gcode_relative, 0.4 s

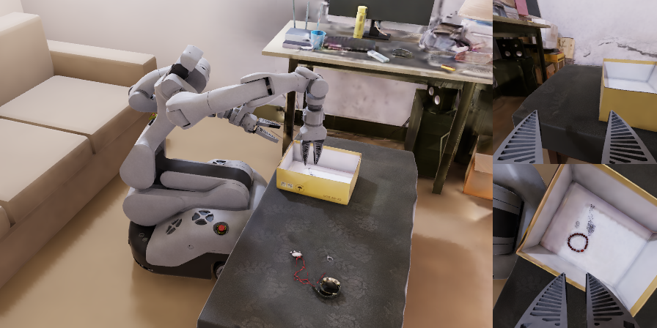R 489 -41 159, 1 -5 -100, 96 28 0, 36. L 331 264 100, 93 1 -38, 1 -100 0, 119. Base. Camera 441 -1634 1221, -11 82 -56, 99 13 0

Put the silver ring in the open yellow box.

T1 G91 G1 X24.2 Y-113.0 Z-6.0 A-5.0 B-1.0 C2.9 S36.4
